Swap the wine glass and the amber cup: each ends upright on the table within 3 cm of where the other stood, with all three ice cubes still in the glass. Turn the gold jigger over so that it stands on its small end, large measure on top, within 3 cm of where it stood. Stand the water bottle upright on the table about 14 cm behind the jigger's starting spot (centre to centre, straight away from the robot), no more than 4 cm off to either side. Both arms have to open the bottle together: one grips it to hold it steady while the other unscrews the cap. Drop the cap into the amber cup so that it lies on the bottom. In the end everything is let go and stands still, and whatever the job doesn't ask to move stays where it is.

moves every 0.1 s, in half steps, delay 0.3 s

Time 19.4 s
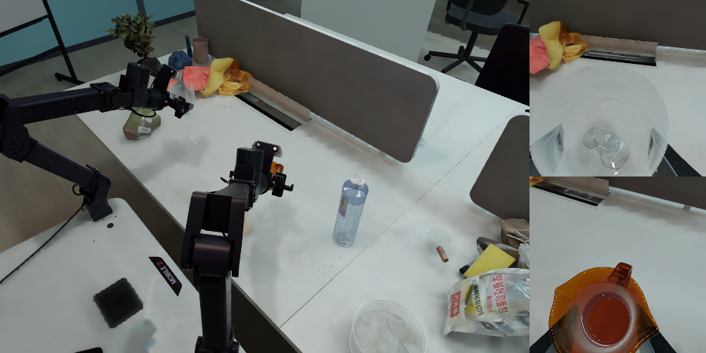C544 R496678440527556578595499468050 L435658498560547565574499433077

R387526587500480500490 L502482504504500496490
R385530583500480500490 L502484504504500496490
R385530583500480500490 L502490502
R409544573502484500490 L502492502
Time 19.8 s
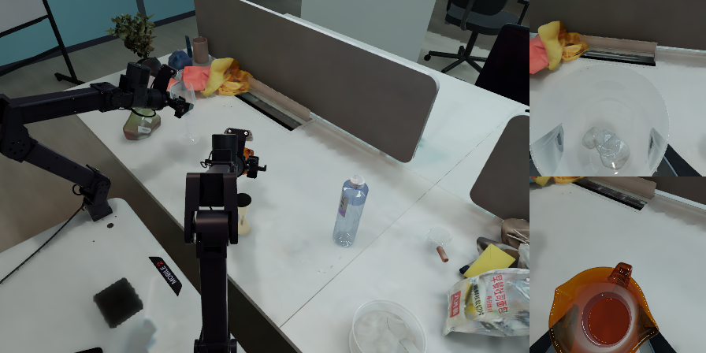C544 R475683458515556581599499483050 L435657498560547565574499432077

R431560563502486500490 L502494500
R468560544500494500490
R490546530
R498512518
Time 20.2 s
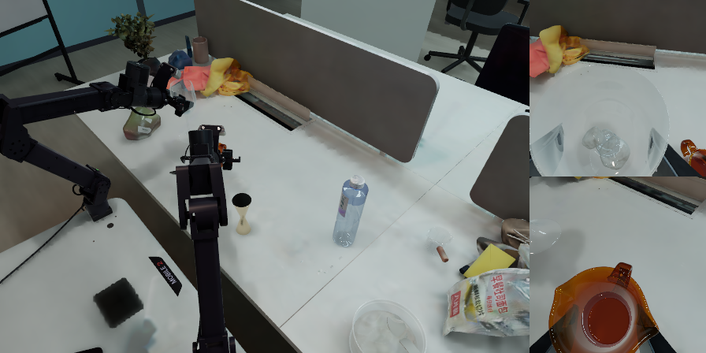C544 R456693472505557582600499494050 L436656498561545565574499432077

R500492512506500502490
R500484508
R500484508
R500486506
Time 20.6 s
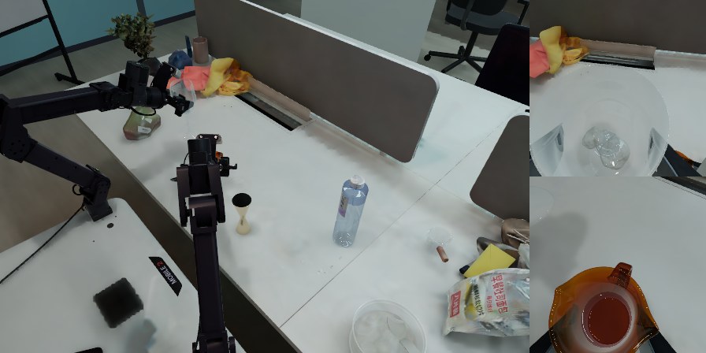C544 R455701475504558581600499495050 L436656498561545565574499432077

R500488504
R500492502
R500494502
R500494502
